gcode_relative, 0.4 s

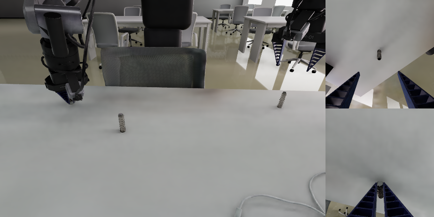R 332 -340 19, -21 -16 -97, 60 -80 0, 15. L 350 379 159, -6 6 -100, -74 -67 0, 80. Camera 902 -6 330, -86 -1 -51, -2 100 0

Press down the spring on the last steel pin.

T1 G91 G1 X-5.9 Y-17.9 Z20.8 A13.3 B-17.5 C-12.9 S0.0
T2 G91 G1 X0.0 Y0.0 Z0.0 A0.0 B0.0 C0.0 S80.3
